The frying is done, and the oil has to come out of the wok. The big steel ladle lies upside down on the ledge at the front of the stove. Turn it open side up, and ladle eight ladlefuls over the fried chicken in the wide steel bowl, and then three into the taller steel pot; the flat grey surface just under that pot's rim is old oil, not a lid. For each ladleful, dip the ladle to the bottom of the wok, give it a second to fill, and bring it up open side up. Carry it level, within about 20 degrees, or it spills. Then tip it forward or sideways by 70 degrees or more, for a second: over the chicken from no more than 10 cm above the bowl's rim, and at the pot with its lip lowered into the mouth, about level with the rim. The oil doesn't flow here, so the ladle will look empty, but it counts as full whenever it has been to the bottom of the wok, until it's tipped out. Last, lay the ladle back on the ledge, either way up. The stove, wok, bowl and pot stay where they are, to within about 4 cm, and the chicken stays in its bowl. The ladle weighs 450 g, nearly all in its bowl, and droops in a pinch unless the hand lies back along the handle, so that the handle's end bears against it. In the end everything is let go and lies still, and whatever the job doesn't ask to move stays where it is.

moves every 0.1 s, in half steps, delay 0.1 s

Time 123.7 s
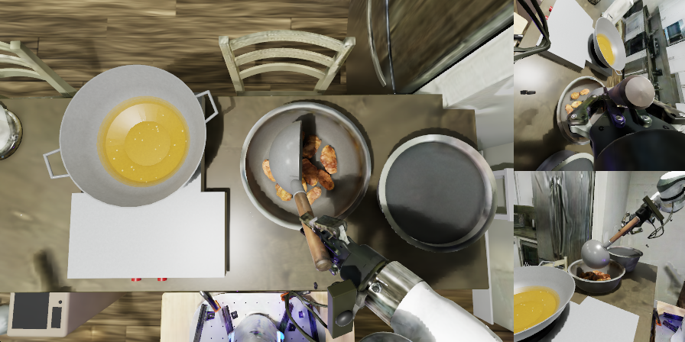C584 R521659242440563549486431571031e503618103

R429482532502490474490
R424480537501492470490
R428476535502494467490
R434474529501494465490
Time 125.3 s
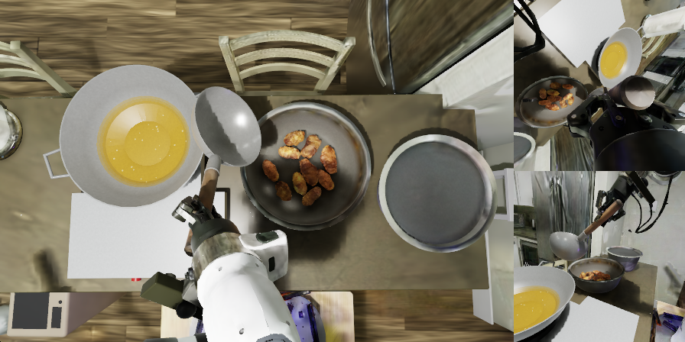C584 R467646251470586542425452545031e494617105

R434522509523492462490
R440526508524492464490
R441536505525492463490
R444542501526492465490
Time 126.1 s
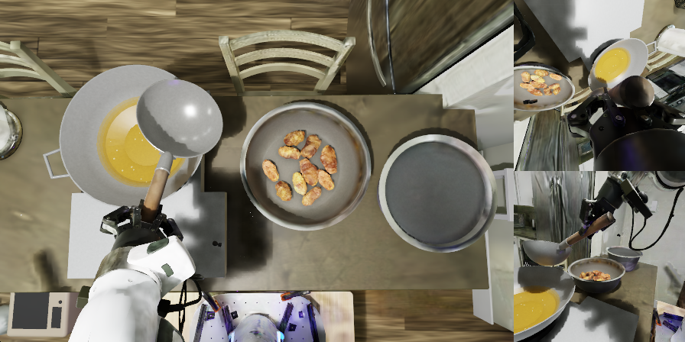C584 R441657249485584552408469524031e490618102

R460558497527492469490
R459558495527488469490
R460556497525488470490
R458558498523486471490
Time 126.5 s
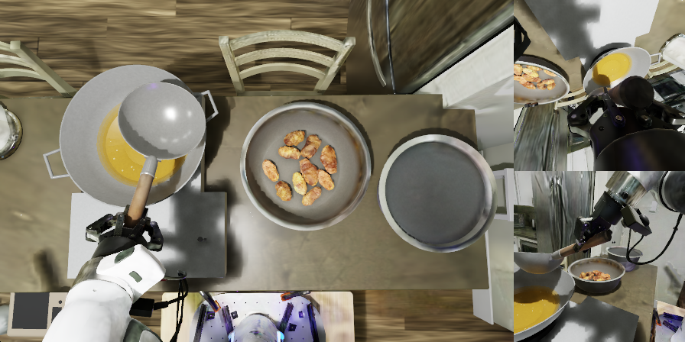C584 R431667246491582556403479514031e489619101

R459560500520484471490
R462560501517482472490
R466568505512480473490
R472572506509480475490
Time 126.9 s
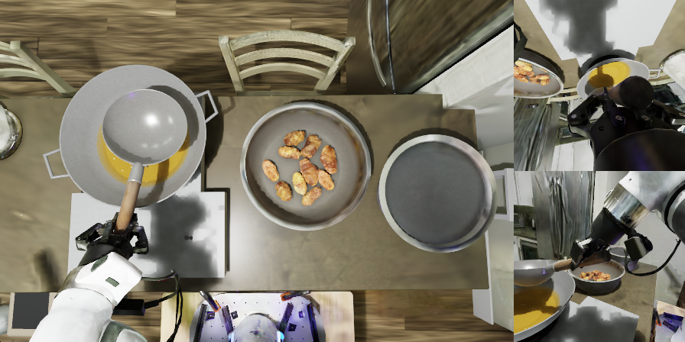C584 R424675243494581558401489505031e487619101

R476570511508480477490
R484554513508482482490
R495546516503482485490
R503540519499482489490
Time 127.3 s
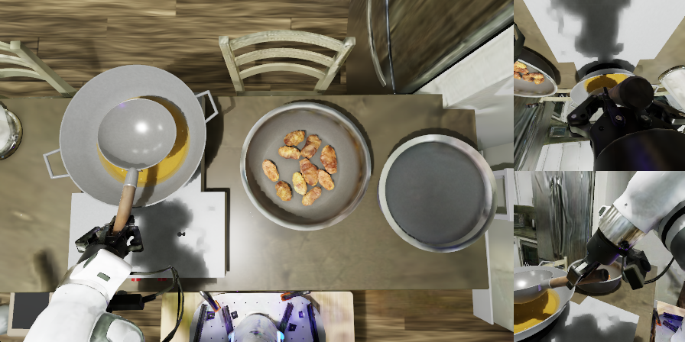C584 R420685241495583556400496497031e486618105

R507536521497482490490
R507532521498484492490
R507526521499486494490
R506516519503490496490
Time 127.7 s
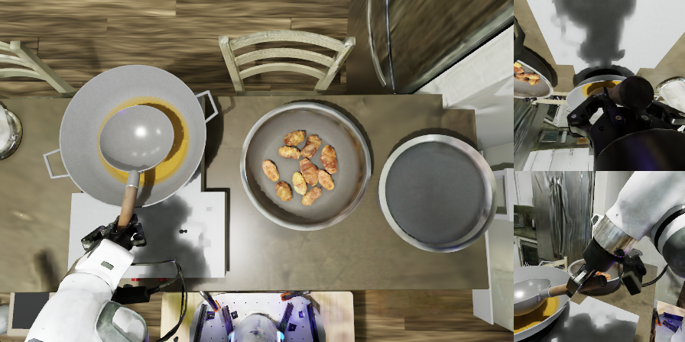C584 R420691242494587550400499490031e487615110

R503512519504492498490
R503510519504494498490
R502512517504494498490
R501514518501494497490
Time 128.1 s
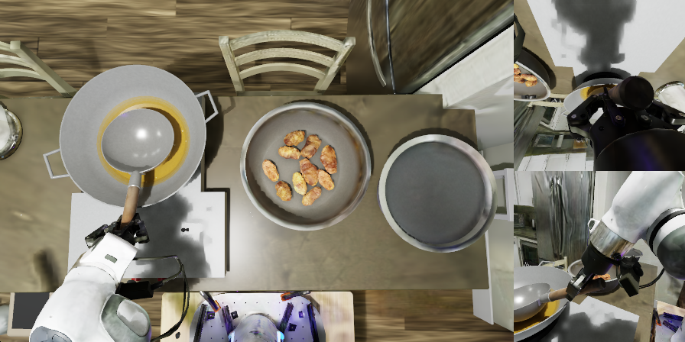C584 R420693242494587548401499489031e487615112

R502512517503494496490
R501512515503494496490
R503512514503496496490
R502512512
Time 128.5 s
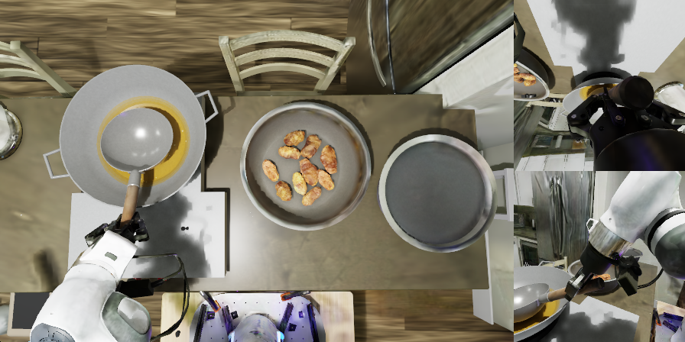C584 R419693243493588548401499488031e487614113

R504512511
R504512511
R504512511
R506512511
R507510508
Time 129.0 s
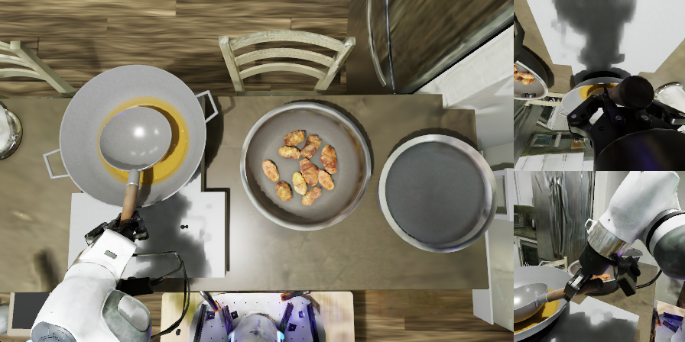C584 R419693244493587549401500486031e487614114

R509508504
R510506501
R509504500
R509504500
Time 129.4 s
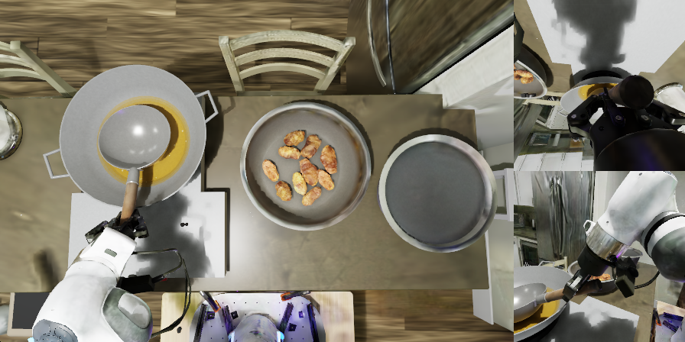C584 R419694244493587549401500486031e487614115

R509504500
R509504500
R506502499
R504500498
hold
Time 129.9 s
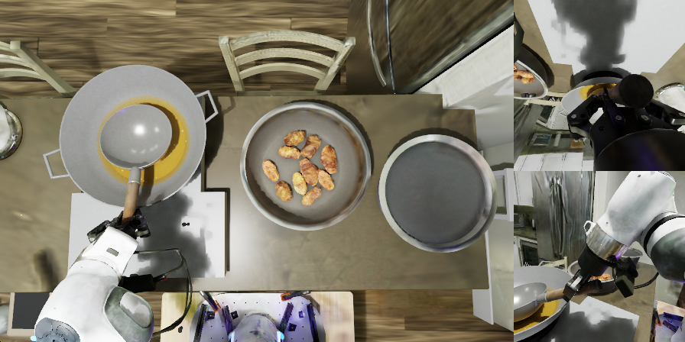C584 R420694245493587549401500486031e487614115

hold
hold
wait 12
R499474498503504501490
R499448498505508502490
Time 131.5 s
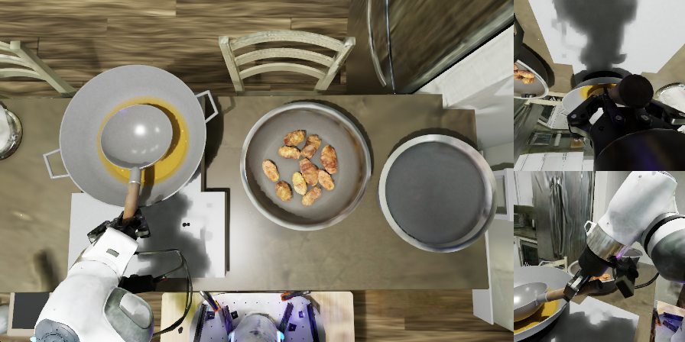C584 R420694244494587549401500487031e486614113

R505408502513520502490
R510370506519530501490
R526360518523534501490
R543364524525534500490
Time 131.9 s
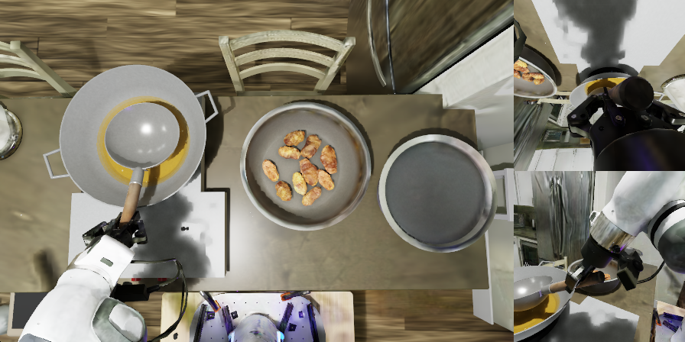C584 R423681244501584555400500502031e485617107

R562390530524534498490
R575414532521534497490
R581430531516532496490
R583438530512530498490
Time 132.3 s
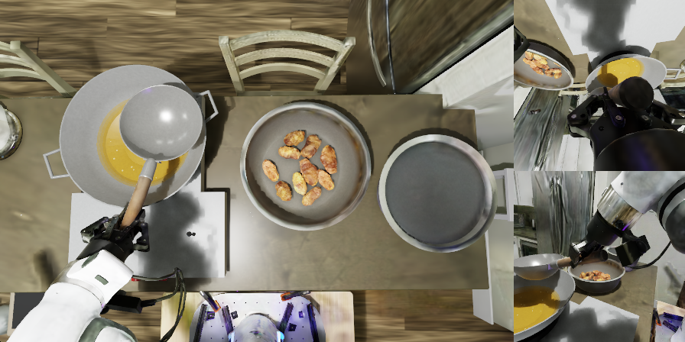C584 R436671247513579560402501521031e481620101

R582438528508528498490
R582448525506528499490
R586458524506530499490
R587468521506530499490
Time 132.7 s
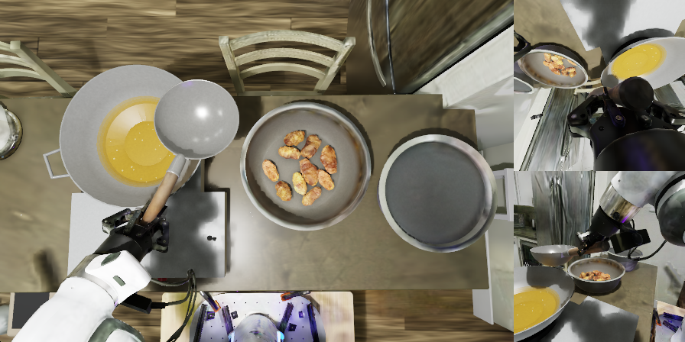C584 R448668249523578558406501535031e478622100

R588482515506530499490
R588496511504530500490
R588506506504528500490
R582522503505530502490
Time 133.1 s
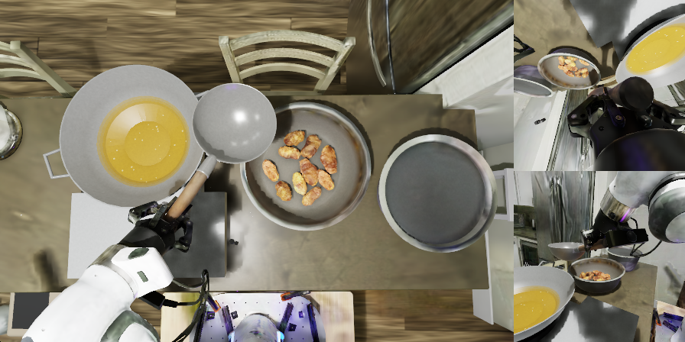C584 R463671250533578553415501553031e474623100

R576532502506530503490
R571540500506530503490
R561548503510528506490
R551552506511524508490
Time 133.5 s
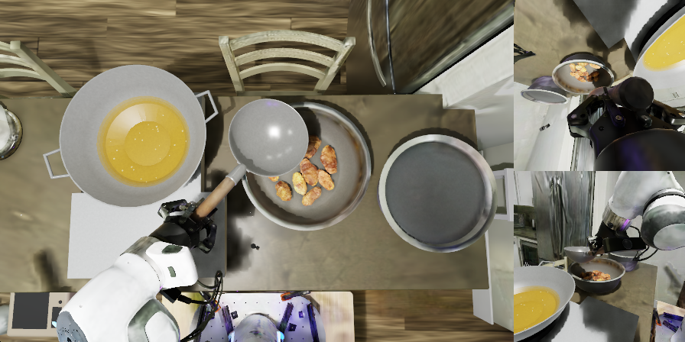C584 R473679249539580546425499566031e472624100

R551536506513520520490
R553518505514518533490
R555484500514512547490
R556456494514506554490
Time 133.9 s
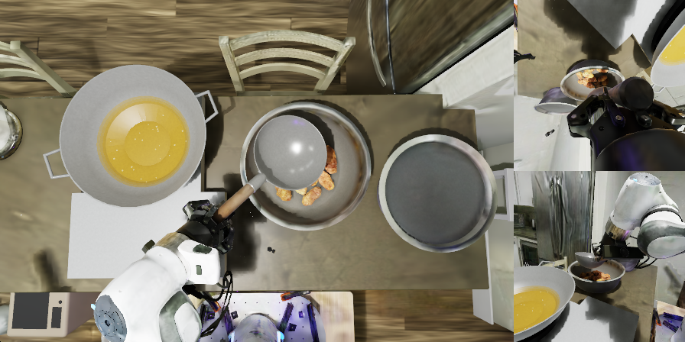C584 R485686247533584543438485577031e473624099

R552440490513496557490
R546432488511490558490
R542432489511488558490
R540434489509488559490
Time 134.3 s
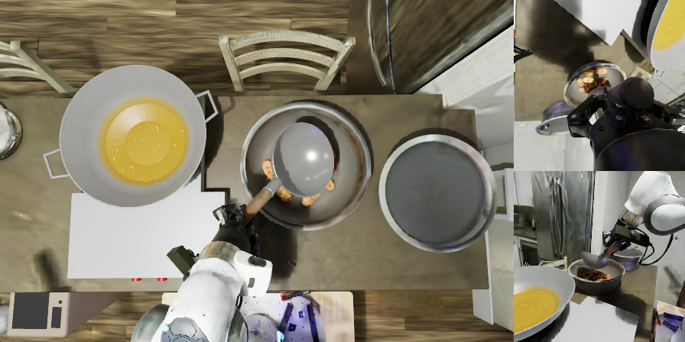C584 R495679245512588546446467578031e480625095

R539436492508488557490
R541434496507488558490
R542432502508488560490
R545430507508490560490
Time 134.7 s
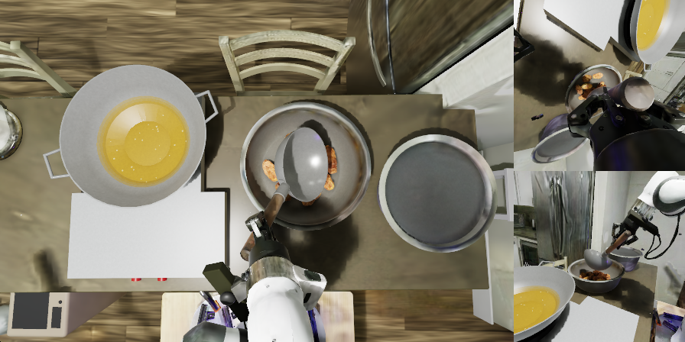C584 R505672240484586548460450576031e489625092

R551434513508490560490
R551440518508490557490
R537452525507490542490
R532460530507490537490
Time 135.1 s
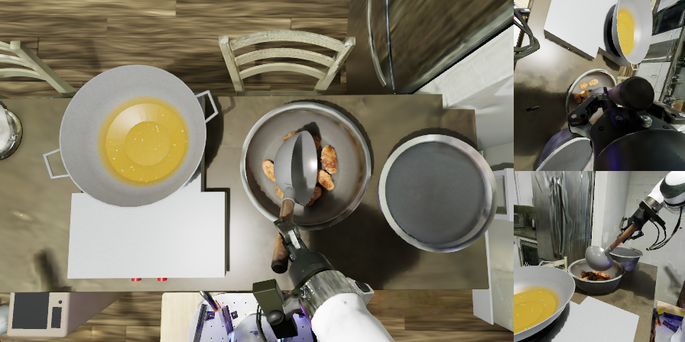C584 R513666238464579550473440575031e495624092

R526464531505492534490
R526466531506492531490
R527468528506492528490
R521470530506492524490
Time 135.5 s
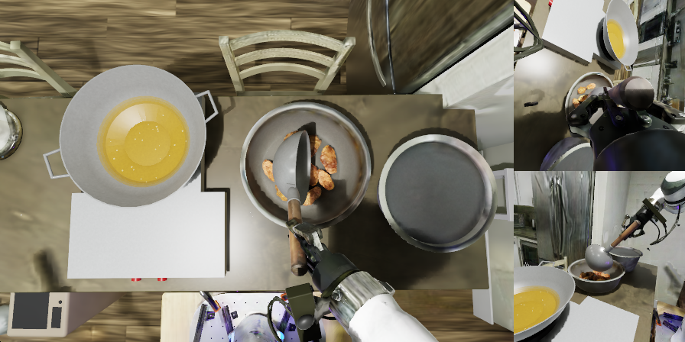C584 R518664238452572550482436575031e500623094

R516472530506492519490
R514474529506492519490
R515474528506492519490
R518474529506492519490
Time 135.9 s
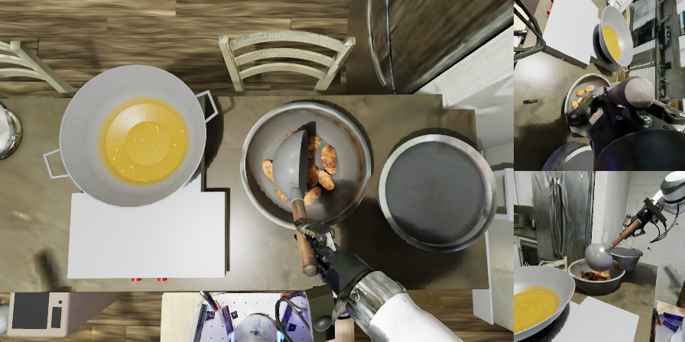C584 R520663238448569550486435574031e502622096

R518474529508494518490
R512476530508494514490
R505478529506494511490
R499480528507494508490
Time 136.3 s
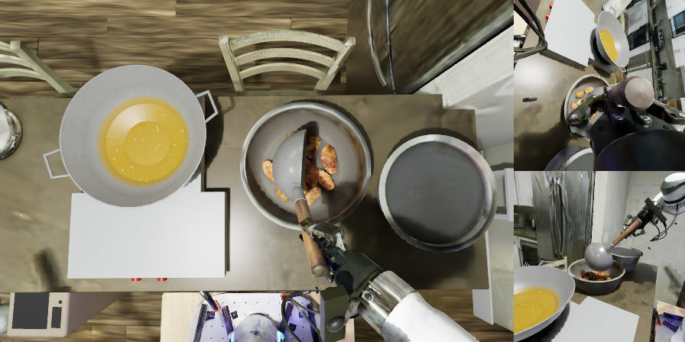C584 R522663238444566550489434574031e504621097

R499480528507494508490
R499480528507494508490
R502484524506494506490
R502490517
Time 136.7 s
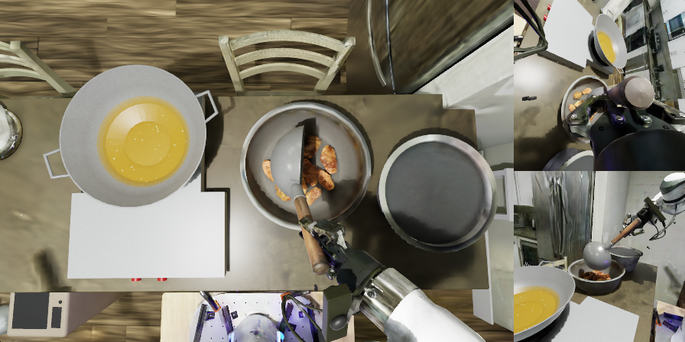C584 R522660241441563551489432572031e505620099

R502496508
hold
hold
R498498496
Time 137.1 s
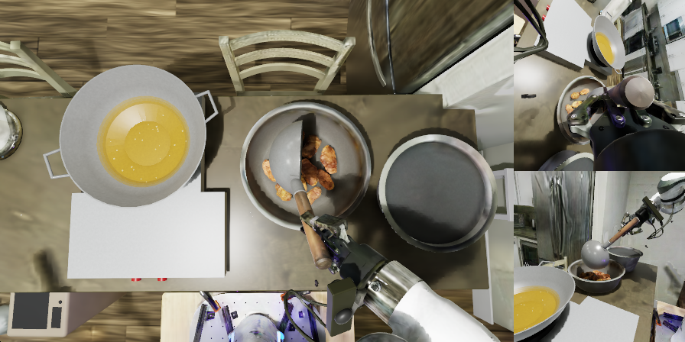C584 R522660242441563550489431572031e506619101

R498498496
R485496501500498496490
R471492509500496491490
R444486519501492481490
R424480528501488472490
R420480533501488468490
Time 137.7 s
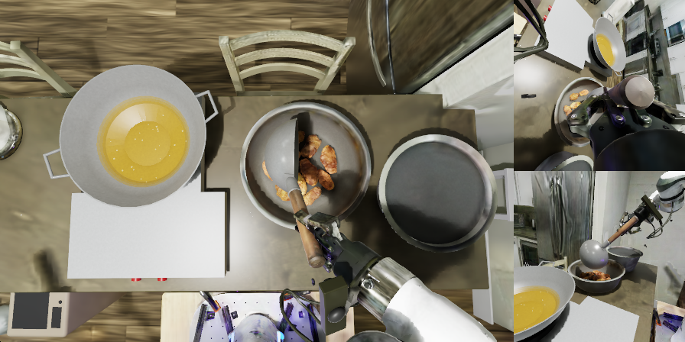C584 R515658244441565548481432571031e505619102

R425476534503490464490
R434472534503492464490
R439466531504492461490
R441460530506492460490
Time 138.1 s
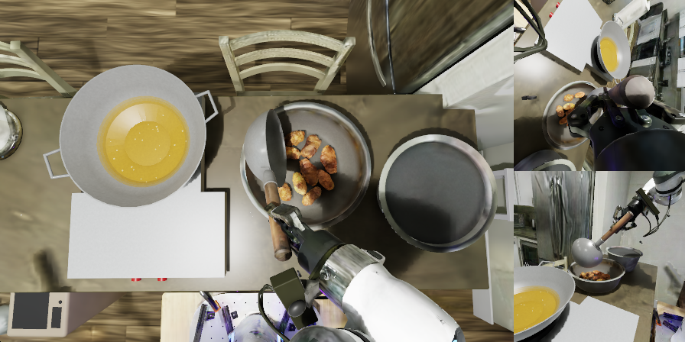C584 R502653247447573543464435567031e504618103

R440458528507492459490
R440458528508492461490
R438466529510492460490
R434474529512492459490
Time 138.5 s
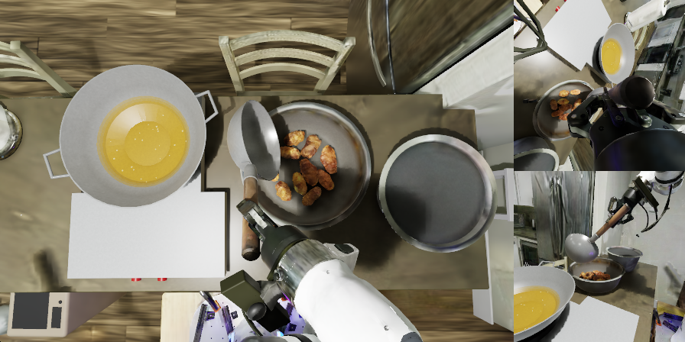C584 R490647248456580541448440560031e502618104

R432488530514492458490
R429496532515492460490
R426504532517492461490
R425508530517490461490
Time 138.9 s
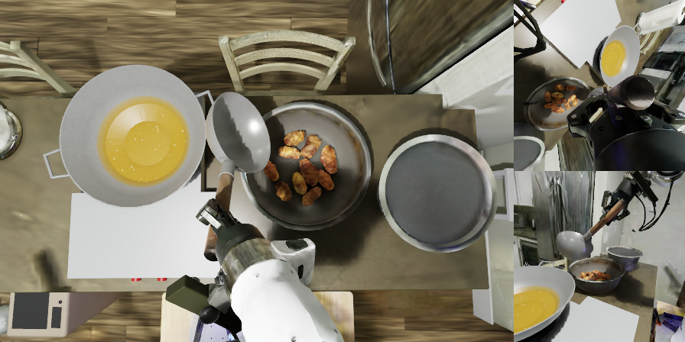C584 R474645249467585542431448551031e499617104

R429510528520492462490
R428518523521492463490
R429522521524490464490
R433528519524490464490
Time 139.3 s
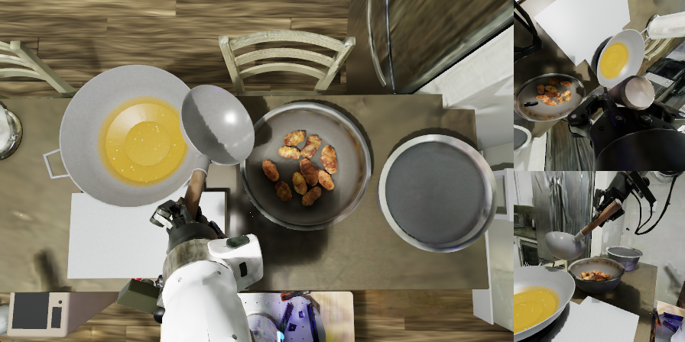C584 R462646250475586544421456542031e497617104

R435536515525490466490
R436544512526490465490
R440546510527492467490
R442552507528492468490
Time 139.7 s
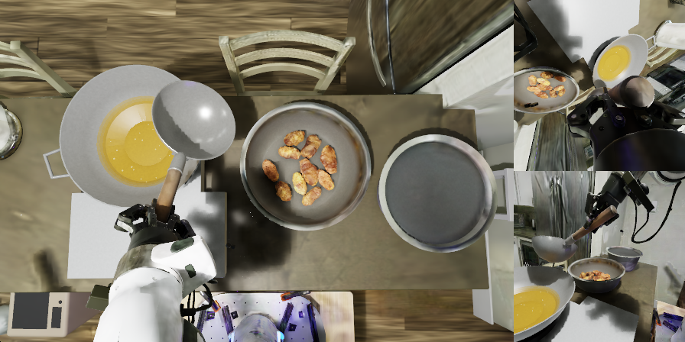C584 R448653249484585549411466530031e495617104

R446556505529490470490
R451554502529490470490
R454556500528490471490
R452558496528488471490
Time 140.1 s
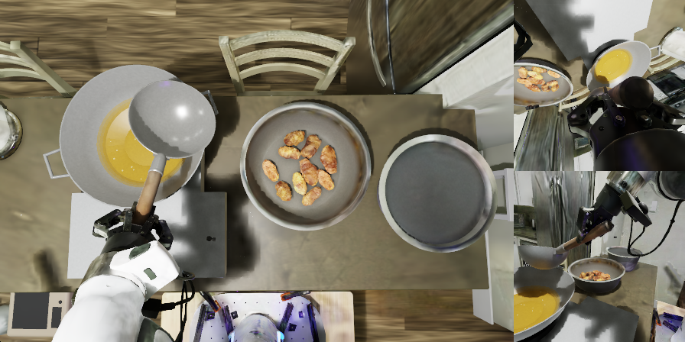C584 R438661248489583554406474522031e493618103

R455556497526486472490
R455558497523484471490
R455560497521482472490
R455560502520482473490
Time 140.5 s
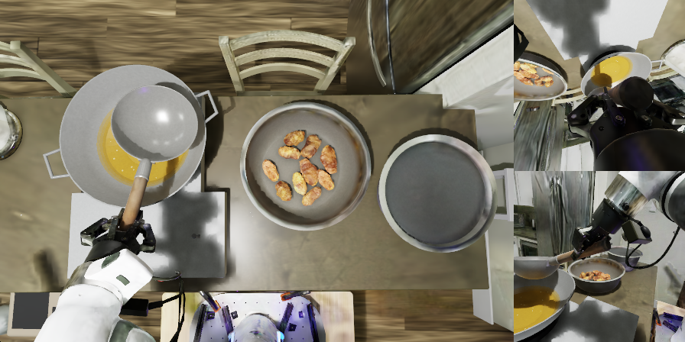C584 R429670245493581558402484511031e490618102

R459568504513480474490
R464572506510478476490
R473570508509478479490
R482556512508482482490
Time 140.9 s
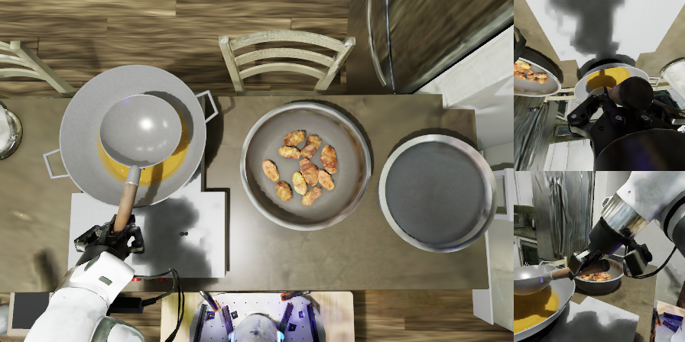C584 R421682242496582557400495500031e488617105

R493548516504482486490
R498542517501482490490
R503536519500482491490
R505532518499482494490
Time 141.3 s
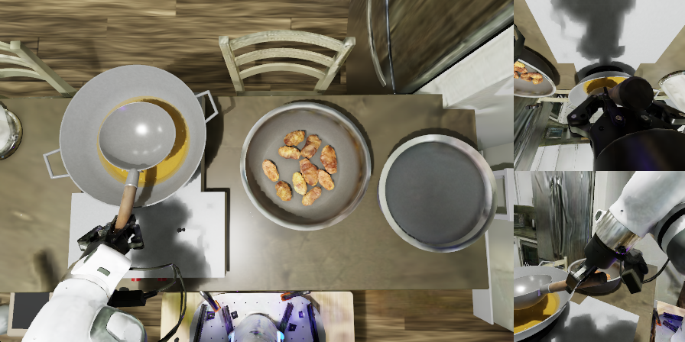C584 R420688242496584553400498494031e488616109

R504528516500484496490
R501516515504488498490
R501514513504490498490
R499514514504492498490
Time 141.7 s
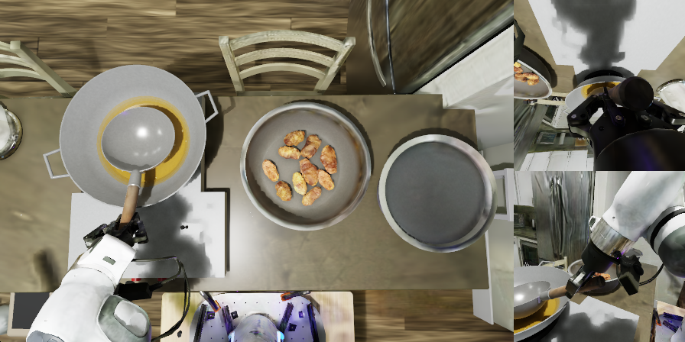C584 R420691243494587549401499490031e489614113

R499514514504492498490
R499516514502494499490
R499514514502494499490
R500514512502494499490
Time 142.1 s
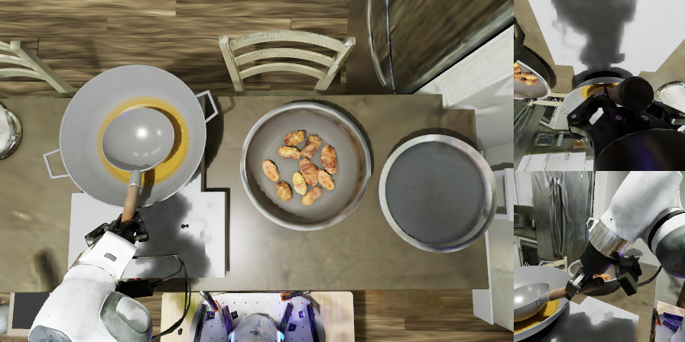C584 R420692243494587549401499489031e489614114

R499514510504494498490
R499514507
R499514507
R499514507
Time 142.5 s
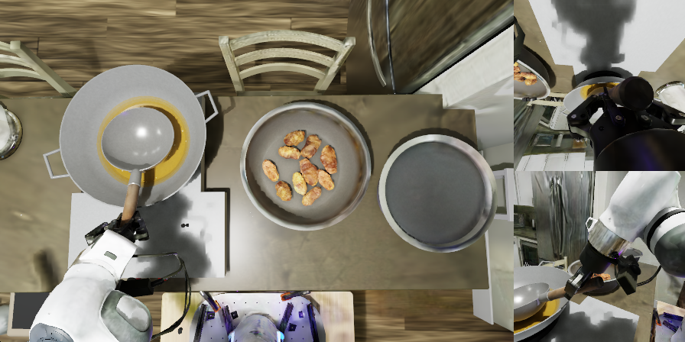C584 R420692244494587548401499488031e489614115

R499514507
R503514505
R505512502
R507508501
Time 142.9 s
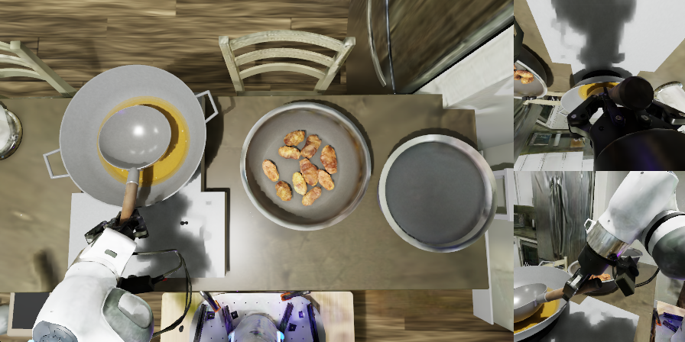C584 R419693245492586550401500486031e489613116

R506506499
R505504497
R505504497
R505504497
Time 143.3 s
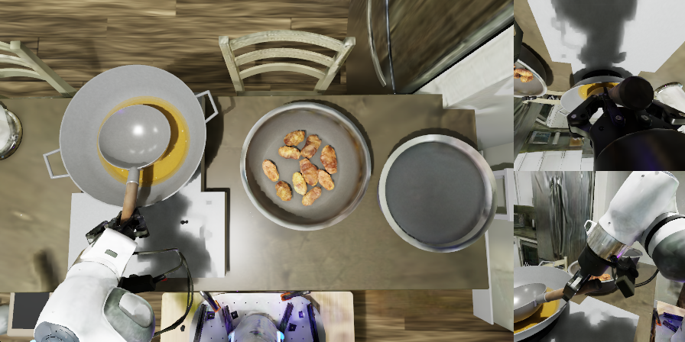C584 R419694245493586550401500485031e489613116

R505504497
R506502499
R504500500
R504500500
R504500500
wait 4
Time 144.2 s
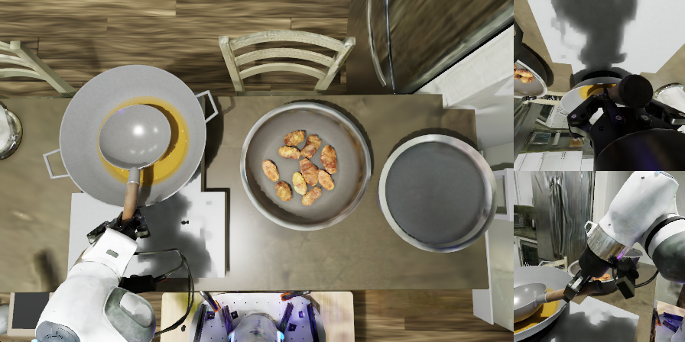C584 R419694244493587550401500486031e489613116

R503498501
R503496501
R503496501
R503496501
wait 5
R499472498503504501490
R499446498505508502490
R504406503513520502490
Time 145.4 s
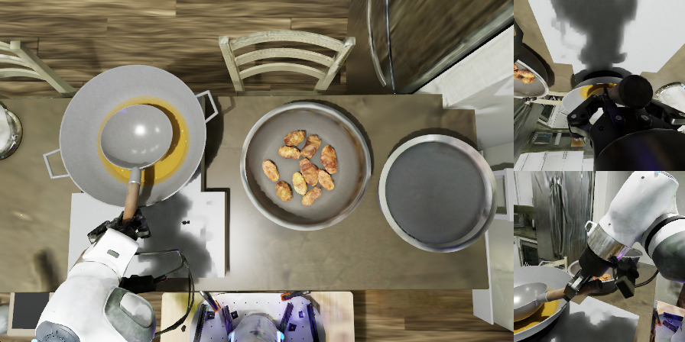C584 R421693244494587550401500488031e488614114

R507370508520530503490
R523360517526534502490
R539364522528534501490
R557388526525532500490
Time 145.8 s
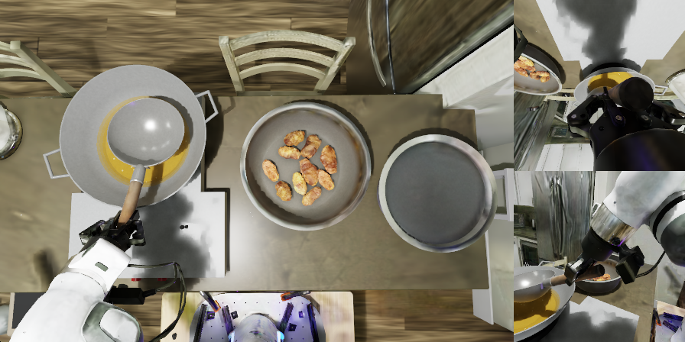C584 R426677246505582557400501508031e486617107

R567410527522532499490
R574428528518530499490
R576434527513528499490
R574438526512526500490
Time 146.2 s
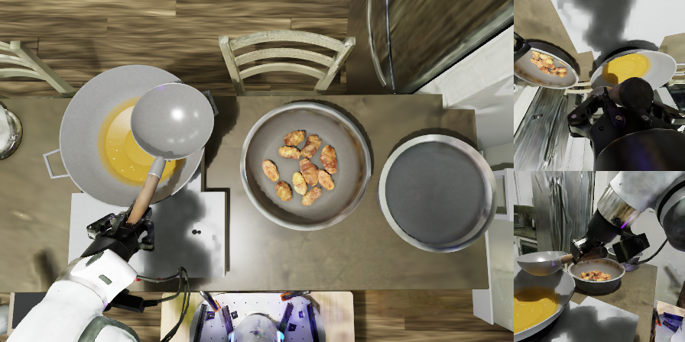C584 R438670248516579560403502524031e483619102

R576448522510528501490
R579458518510528501490
R580466517507528501490
R582482512507526501490
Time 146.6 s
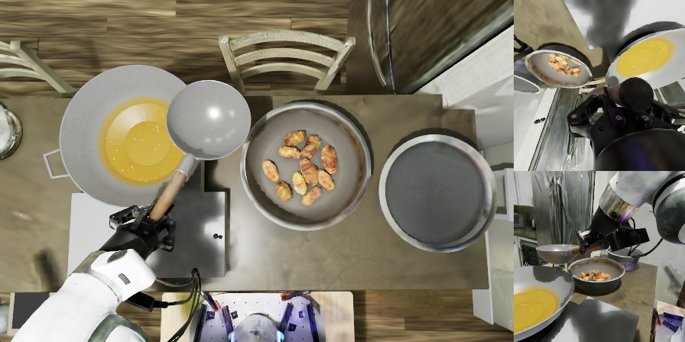C584 R453668250528578556409502542031e479621101

R583494509507526501490
R581506506507526501490
R576520502508528502490
R571532500509528504490
